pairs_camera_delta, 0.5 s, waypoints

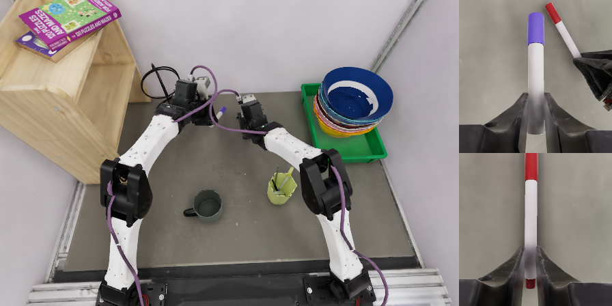R 66 -91 966, -18 -29 94, 96 -25 11, 10. L -60 -124 893, 46 -20 86, 89 6 -46, 14. Camera 834, -1 -49 -87

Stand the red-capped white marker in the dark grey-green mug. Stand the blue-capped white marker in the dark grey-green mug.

R: position x=-6 y=-21 z=-29 rotation rx=+3.1 ry=-1.6 rz=+0.8 grip=-10 | L: position x=-15 y=+105 z=-137 rotation rx=-38.3 ry=+3.6 rz=-25.2 grip=-14
